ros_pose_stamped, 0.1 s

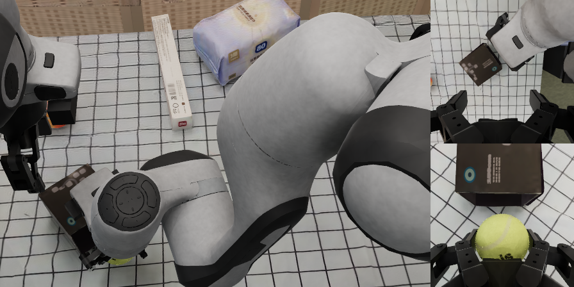R 315 188 66, 27 20 -94, 62 -78 1, 63. L 336 258 307, 0 1 -100, -100 -4 0, 85. Camera -70 37 914, 57 -2 -82, -4 -100 0
right_pose: {position: {x: 0.3147, y: 0.1877, z: 0.0657}, orientation: {x: -0.931, y: -0.325, z: -0.161, w: 0.051}}
right_gripper: {position: 0.0631}
left_pose: {position: {x: 0.3355, y: 0.2583, z: 0.3071}, orientation: {x: -0.720, y: 0.694, z: 0.001, w: 0.003}}
left_gripper: {position: 0.0849}

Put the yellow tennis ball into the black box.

right_pose: {position: {x: 0.3349, y: 0.2114, z: 0.0374}, orientation: {x: -0.931, y: -0.324, z: -0.162, w: 0.056}}
right_gripper: {position: 0.0233}
